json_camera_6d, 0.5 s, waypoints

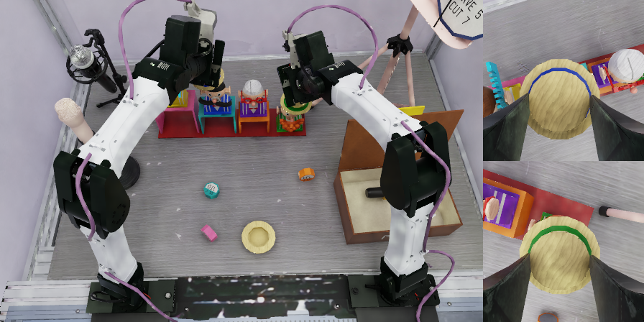R 146 -172 1000, -18 -19 97, 94 -31 12, 57. L -87 -220 925, 24 -41 88, 96 24 -15, 56. Camera 957, -4 -49 -87
{"right": {"position": [0.146, -0.172, 1.000], "rotation": [-0.280, -0.931, -0.233, 0.942, -0.313, 0.120], "gripper": 0.057}, "left": {"position": [-0.087, -0.220, 0.925], "rotation": [0.147, -0.880, -0.453, 0.960, 0.236, -0.148], "gripper": 0.056}}

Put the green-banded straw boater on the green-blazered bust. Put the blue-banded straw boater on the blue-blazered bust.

{"right": {"position": [0.138, -0.185, 1.003], "rotation": [-0.284, -0.921, -0.268, 0.934, -0.329, 0.142], "gripper": 0.016}, "left": {"position": [-0.078, -0.224, 0.935], "rotation": [0.162, -0.881, -0.444, 0.948, 0.265, -0.179], "gripper": 0.016}}
